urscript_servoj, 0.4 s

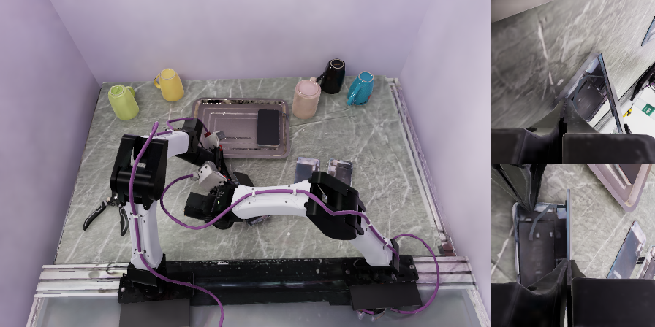R joints 73 126 95 -50 55 28, 246 55 73, 81 -15 -57, 32 -70 64, 2. L joints -15 120 71 -33 44 -14, 307 91 18, -8 -71 -70, -6 -70 71, 0. Camera -187 61 965, 51 -2 -86, -7 -100 -2
servoj([1.2743, 2.2074, 1.6616, -0.8692, 0.9525, 0.4843]) # right
rq_move(248) # right
servoj([-0.2645, 2.0906, 1.2359, -0.5746, 0.7714, -0.2357]) # left
rq_move(255) # left

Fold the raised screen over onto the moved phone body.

servoj([1.3258, 2.3498, 1.8353, -1.0980, 1.0702, 0.5837]) # right
rq_move(255) # right
